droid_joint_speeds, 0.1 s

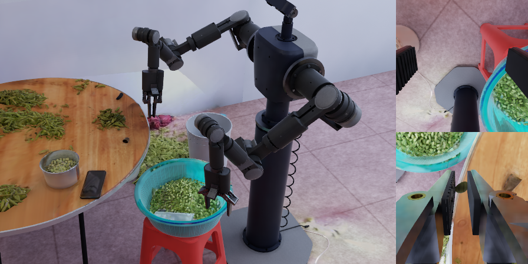R joints -24 86 61 -80 43 124 -47, 542 -135 133, 13 15 -98, 99 -3 13, 11. L joints -130 -105 89 -104 22 146 -33, 453 418 30, -5 2 -100, 66 -75 -5, 75. Camera 919 1472 1157, -29 -77 -56, -94 35 0

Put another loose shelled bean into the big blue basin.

[-0.35, 0.14, -0.25, 0.11, -0.25, -0.45, 0.31, 0.88, 0.00, 0.00, 0.00, 0.00, 0.00, 0.00, 0.00, 0.00]
